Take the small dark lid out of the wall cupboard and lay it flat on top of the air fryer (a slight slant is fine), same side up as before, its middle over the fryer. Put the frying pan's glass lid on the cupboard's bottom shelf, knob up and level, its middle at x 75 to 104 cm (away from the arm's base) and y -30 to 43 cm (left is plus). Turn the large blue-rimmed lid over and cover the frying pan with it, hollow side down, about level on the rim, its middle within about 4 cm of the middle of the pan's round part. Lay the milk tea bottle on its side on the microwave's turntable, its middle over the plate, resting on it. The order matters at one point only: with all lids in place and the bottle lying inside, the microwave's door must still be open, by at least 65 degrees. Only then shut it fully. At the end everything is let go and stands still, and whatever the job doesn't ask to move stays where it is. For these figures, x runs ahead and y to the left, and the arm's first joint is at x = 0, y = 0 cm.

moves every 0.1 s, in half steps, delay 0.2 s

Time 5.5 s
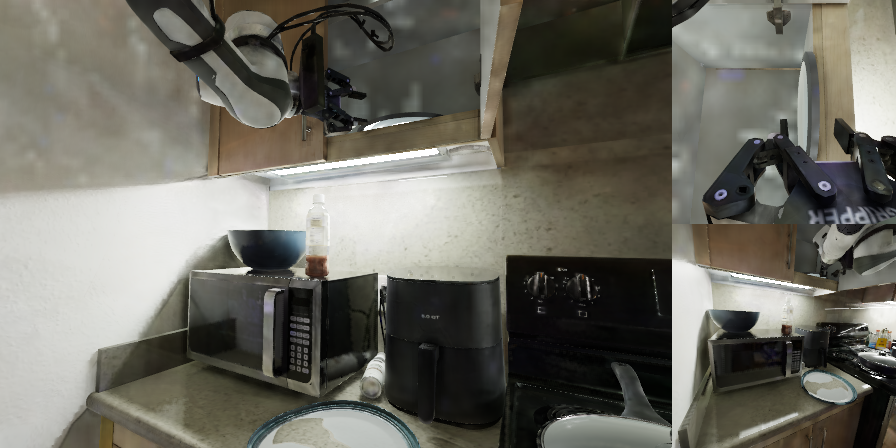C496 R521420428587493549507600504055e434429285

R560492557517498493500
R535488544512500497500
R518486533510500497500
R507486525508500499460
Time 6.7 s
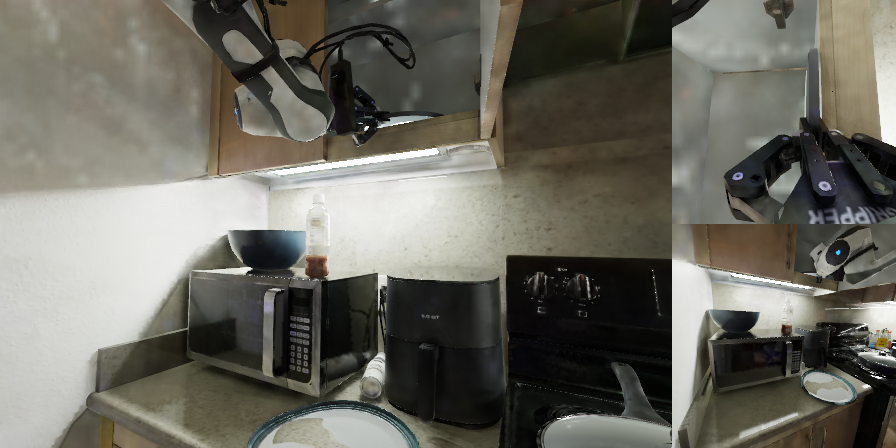C496 R534420437586482549512598514011e442429295

R496496499500500500489
R495496497
R498498496
R499498494
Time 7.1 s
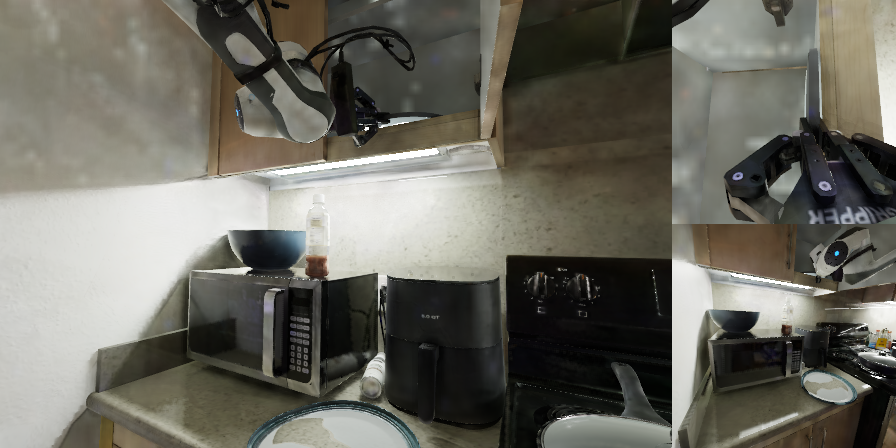C496 R533420438585482549512598515011e443429296

R500498493
R500500493
R500500493
R499500494
R499500494
R499500494
R501500496
R501502496
R500504497
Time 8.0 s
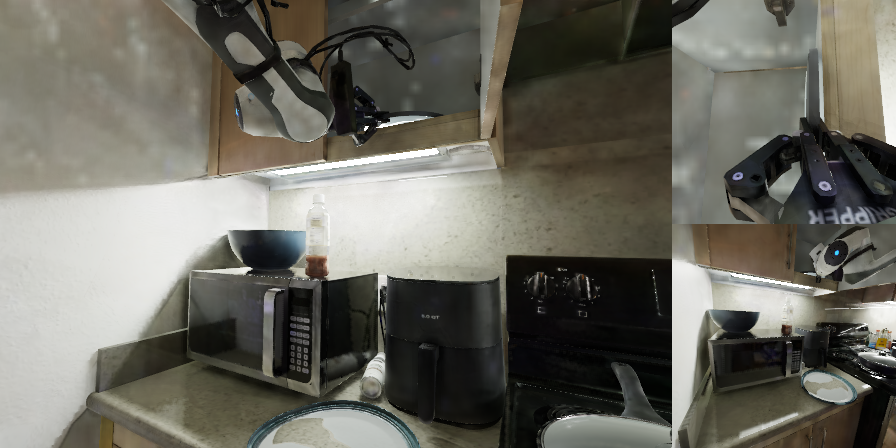C496 R533420437586482549512598515011e443429295

R498504499
R498504499
R498504499
R500504497
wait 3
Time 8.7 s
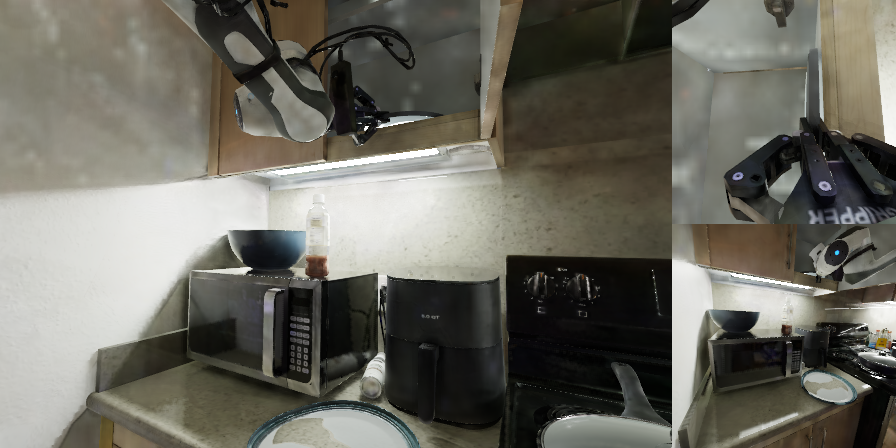C496 R533420437586482548512598515011e443429295

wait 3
R498494496505498496490
R495486487507498493490
R480478449511498491490
R466472414515498489490
R445476370514500490490
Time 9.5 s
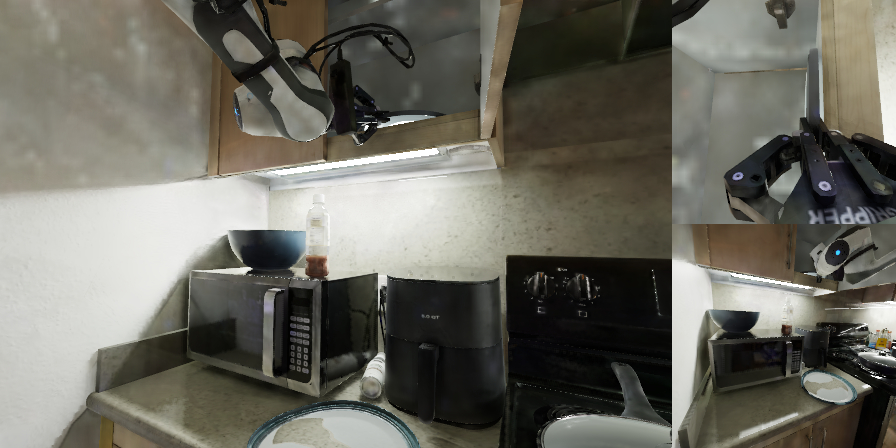C496 R533419436586481548513598515011e441429294

R430482337510500493490
R418490316506498495490
R414496308505496496490
R414502304506496499490
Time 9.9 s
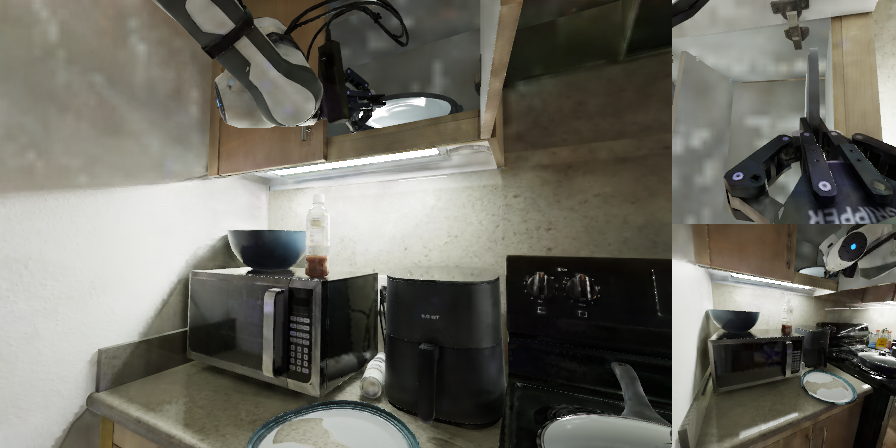C496 R527415421585476547517597519011e432430282

R413508305
R422528324500498503490
R428546343497498505490
R445592387490498507490
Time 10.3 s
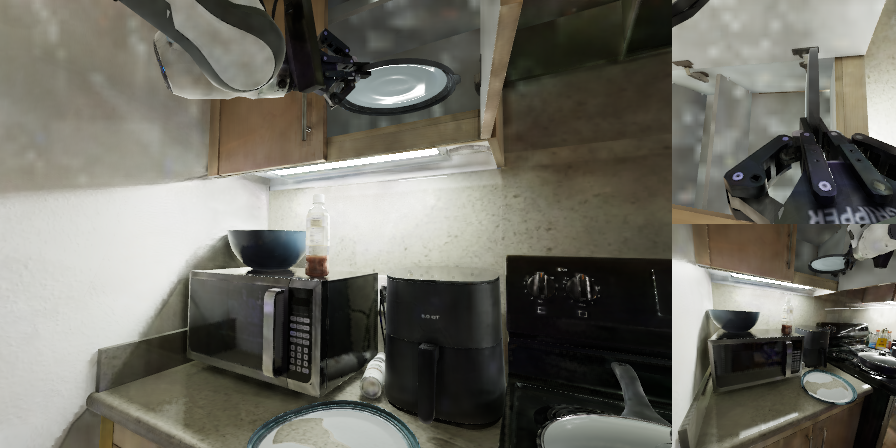C496 R516413394584474547518596521011e416437260

R462630426485500511490
R487658471481500513490
R505670503480500515490
R531654542481498513490
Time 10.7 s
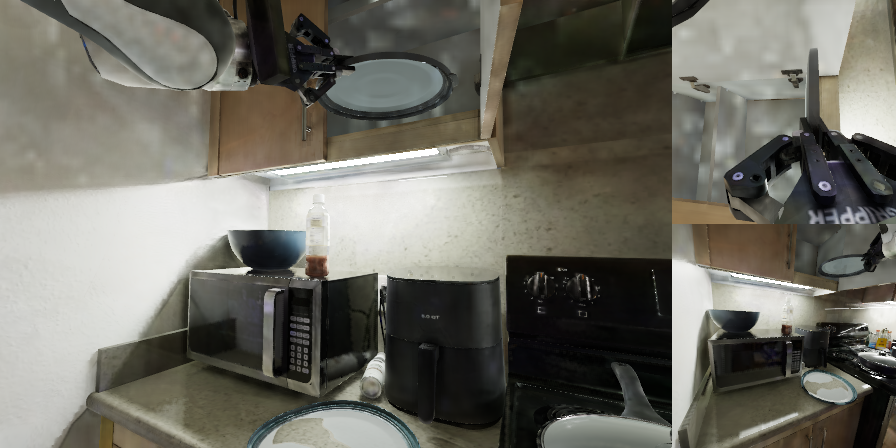C496 R509425377585480548514598517011e407449244

R552636569485498511490
R576610603493498507490
R598596631495500507490
R610588655497498505490
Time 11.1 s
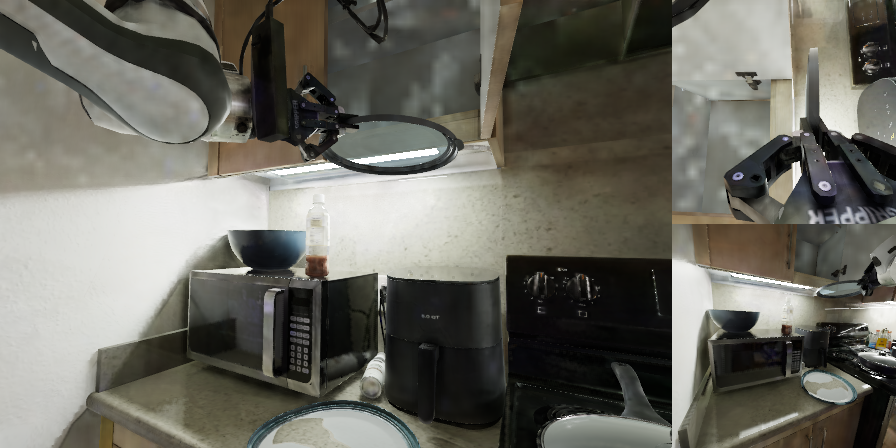C496 R512449379587491549507600507011e408447245

R617584670497496505490
R621584678498496503490
R626584678499496504490
R626586678499496504490
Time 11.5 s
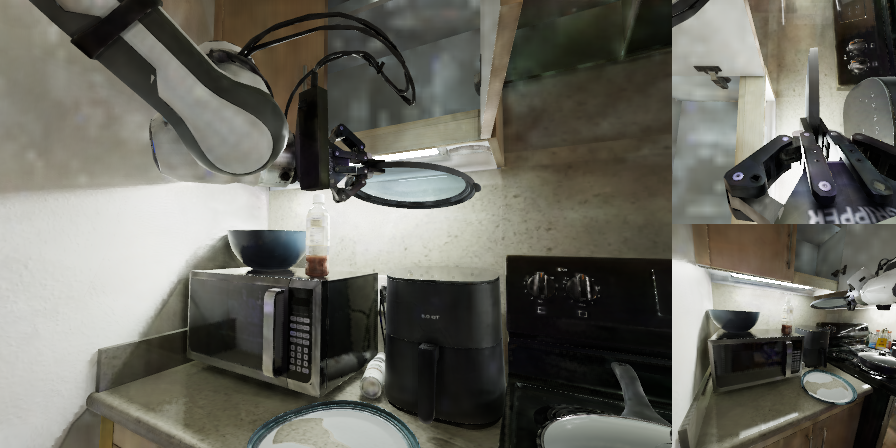C496 R526463394587495548504600503011e422435263

R627586677499496504490
R624586674499496504490
R623588672501496506490
R602582647503494502490
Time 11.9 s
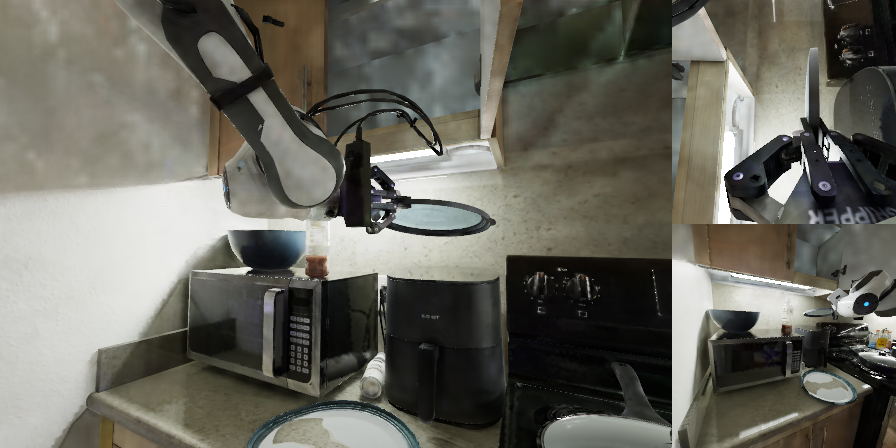C496 R542476413588499548502600499010e440429287

R582576620504494501490
R554556586506496499490
R535538562506496499490
R520514544508496499490
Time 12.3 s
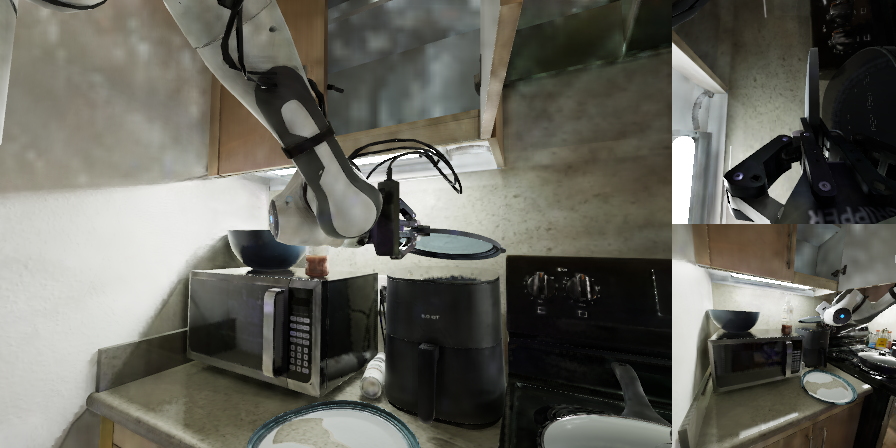C496 R555490430588502548499600497010e455432305

R511498533508496499490
R509500526504496501515
R507504525499496504515
R509516526491496513529
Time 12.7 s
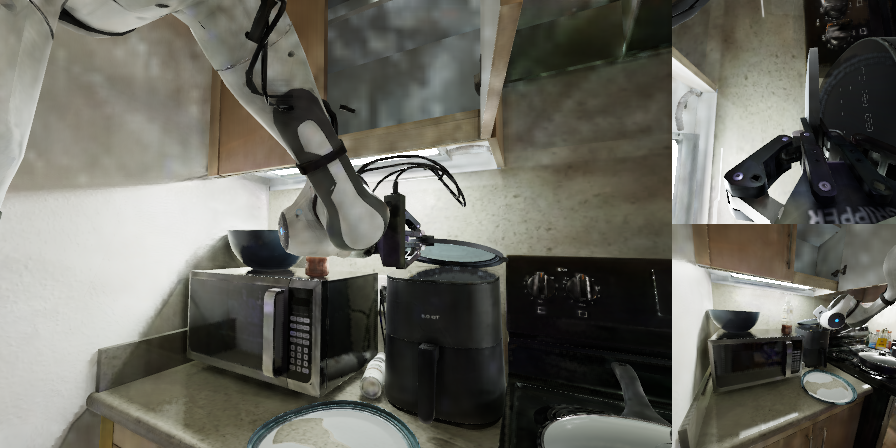C496 R558493433588502548499600497010e459434311

R509532526480496520521
R510544524470496528512
R513552524464496533500
R513552524465496532500
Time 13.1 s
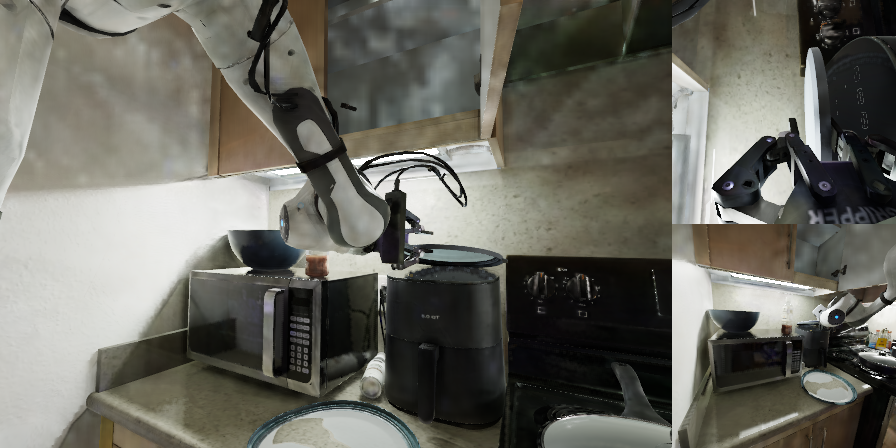C496 R558495434587510548493599491037e459434311

R513548524467494528500
R513538524477494523500
R513532524483494517500
R511522523490494510500
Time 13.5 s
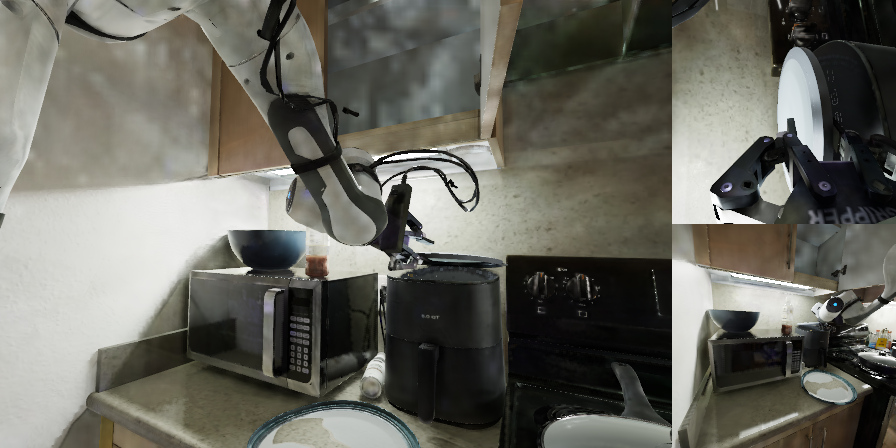C496 R558501434584531544479594474039e460435311

R512516521495496507500
R510512520
R512510518
R510510517
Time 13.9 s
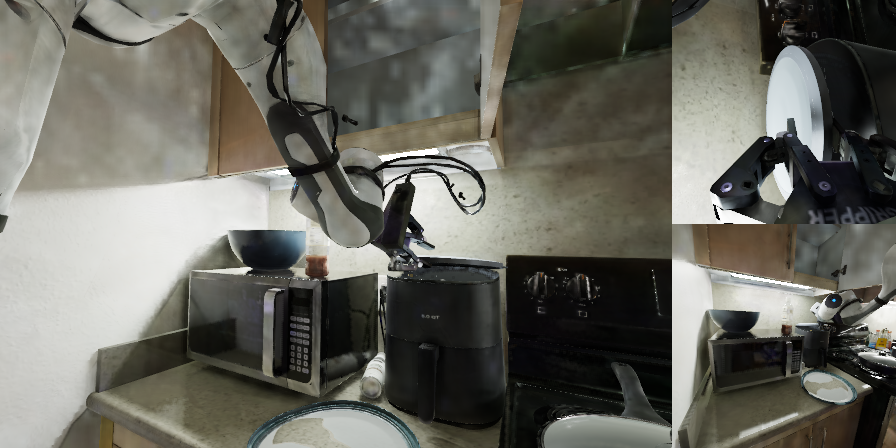C496 R558503435583537542474592469039e461435312

R510510517
R508508516
R506506512
R503504510
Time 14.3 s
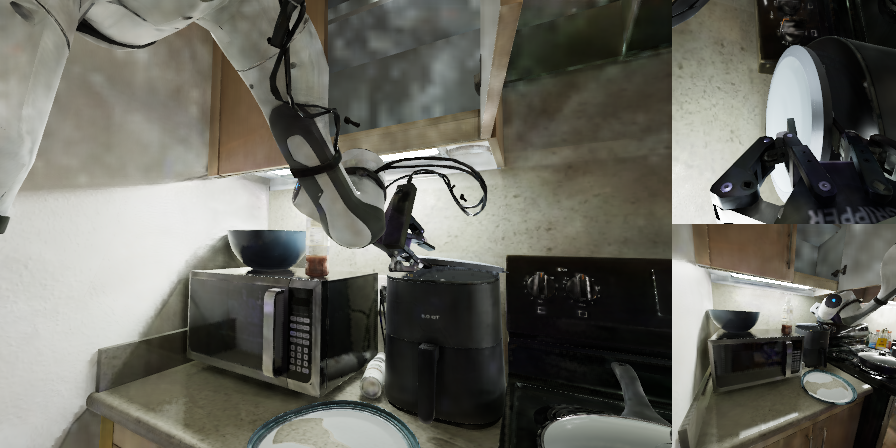C496 R559504436582538543474591469039e462436313

R499500504
hold
R496498499
R497498498
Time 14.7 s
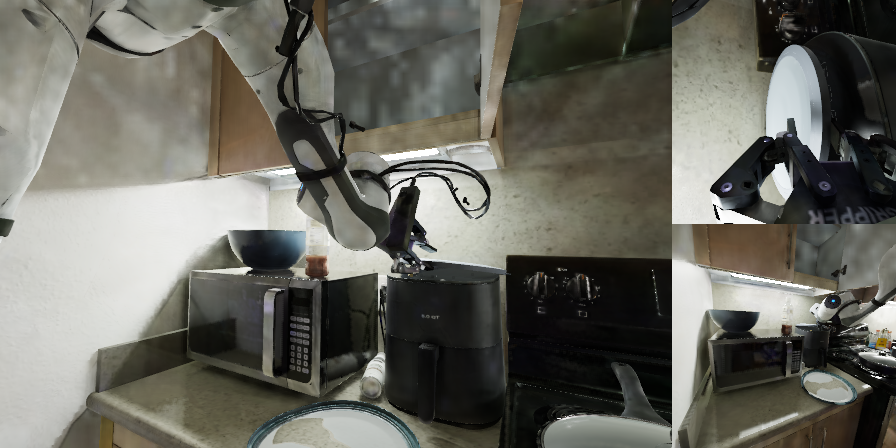C496 R560505437581539543473591469039e463437314

R498498496
R498498496
R499498494
R499498494
